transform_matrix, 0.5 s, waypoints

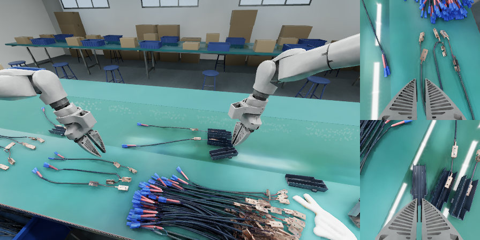R 375 -237 72, -3 17 -98, 98 20 1, 8. L 326 381 64, -9 -31 -95, -95 31 -1, 19. Base. Camera -115 23 564, 81 0 -59, 0 -100 -1
right matrix: -0.199 0.979 -0.029 0.375 0.965 0.201 0.171 -0.237 0.173 0.006 -0.985 0.072; gripper: 0.008
left matrix: -0.300 -0.950 -0.089 0.326 -0.899 0.312 -0.308 0.381 0.320 -0.012 -0.947 0.064; gripper: 0.019
base: 0.000 0.000 0.000

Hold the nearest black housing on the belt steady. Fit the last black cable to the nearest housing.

right matrix: -0.205 0.978 -0.037 0.372 0.963 0.209 0.170 -0.237 0.174 -0.001 -0.985 0.057
left matrix: -0.299 -0.950 -0.092 0.317 -0.896 0.313 -0.314 0.359 0.327 -0.012 -0.945 0.049; gripper: 0.021
base: 0.000 0.000 -0.001
